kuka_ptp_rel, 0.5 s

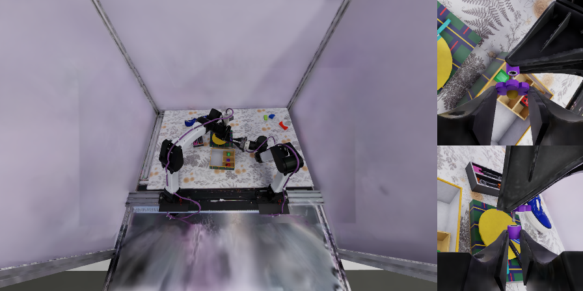R joints 16 103 32 75 -60 -39, 340 -66 148, 24 97 3, 72 -20 66, 13. L joints -34 113 100 -42 31 -2, 340 -32 165, 12 -70 -71, -71 -56 43, 32. Camera -169 10 958, 50 2 -86, 0 -100 -2

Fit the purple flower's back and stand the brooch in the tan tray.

R: PTP_REL {A1 0.67, A2 0.55, A3 0.11, A4 1.78, A5 -0.09, A6 0.39}
R: GRIP(0.0)
L: GRIP(0.0)
